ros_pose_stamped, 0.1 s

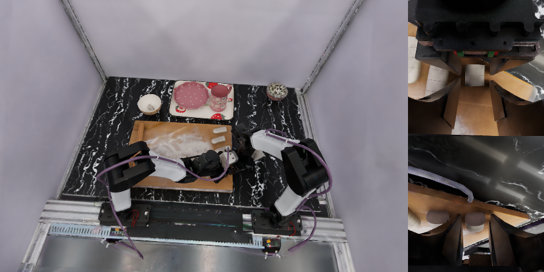R 211 -121 30, -7 13 -99, -90 -44 1, 44. L 197 -94 37, 37 -73 -58, -89 -45 0, 45. Camera -162 1 934, 51 0 -86, 4 -100 2
right_pose: {position: {x: 0.2110, y: -0.1212, z: 0.0303}, orientation: {x: -0.847, y: 0.527, z: 0.064, w: 0.036}}
right_gripper: {position: 0.0445}
left_pose: {position: {x: 0.1972, y: -0.0939, z: 0.0366}, orientation: {x: 0.755, y: -0.466, z: 0.392, w: 0.242}}
left_gripper: {position: 0.0449}

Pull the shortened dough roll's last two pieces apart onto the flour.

right_pose: {position: {x: 0.2111, y: -0.1211, z: 0.0304}, orientation: {x: -0.847, y: 0.527, z: 0.064, w: 0.035}}
right_gripper: {position: 0.0000}
left_pose: {position: {x: 0.1973, y: -0.0940, z: 0.0367}, orientation: {x: 0.755, y: -0.466, z: 0.392, w: 0.242}}
left_gripper: {position: 0.0000}
